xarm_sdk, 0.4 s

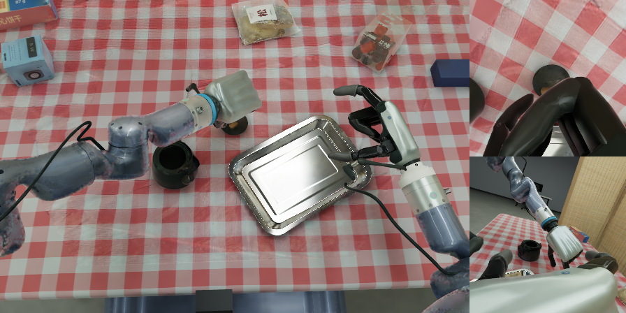R 386 -200 186, 15 99 -6, 95 -13 28, 94, tips 1 76 137, -9 158 143, -16 91 88, -32 91 75, -50 89 66. L 488 -31 43, 0 0 -100, 51 -86 0, 34, tips 9 93 115, 28 123 140, 27 87 81, 43 82 71, 59 85 60. Camera 3 -11 862, 44 -2 -90, -3 -100 1
right.set_servo_cartesian([385.6, -200.0, 186.3, 101.9, -73.3, 159.7])
right.set_gripper_position(808)
right.move_thumb(1.4, 75.9, 137.4)
right.move_index(-8.8, 158.2, 142.8)
right.move_middle(-16.2, 90.8, 88.4)
right.move_ring(-32.2, 91.0, 74.6)
right.move_little(-49.9, 88.8, 66.1)
left.set_servo_cartesian([488.4, -30.6, 43.4, 179.8, -0.2, 30.3])
left.set_gripper_position(290)
left.move_thumb(9.1, 92.5, 115.3)
left.move_index(28.2, 122.8, 139.5)
left.move_middle(27.1, 87.2, 81.0)
left.move_ring(43.1, 82.2, 71.1)
left.move_little(58.6, 85.1, 60.1)

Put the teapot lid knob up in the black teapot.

right.set_servo_cartesian([385.6, -199.7, 186.3, 102.2, -73.2, 159.4])
right.set_gripper_position(849)
right.move_thumb(1.4, 76.2, 137.2)
right.move_index(-8.9, 157.6, 142.9)
left.set_servo_cartesian([488.0, -32.1, 33.4, 179.9, -0.2, 29.2])
left.set_gripper_position(275)
